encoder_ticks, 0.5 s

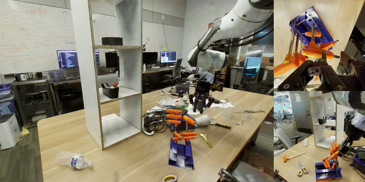R joints -28 19 -8 -114 18 111 -142, 445 -248 258, -14 39 -91, -99 -12 10, 30. Camera 80 429 587, 78 -55 -29, -58 -82 -1
1728,2262,1958,755,2250,3308,435,30

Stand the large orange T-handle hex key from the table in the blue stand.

1849,2167,1986,648,2095,3352,563,31
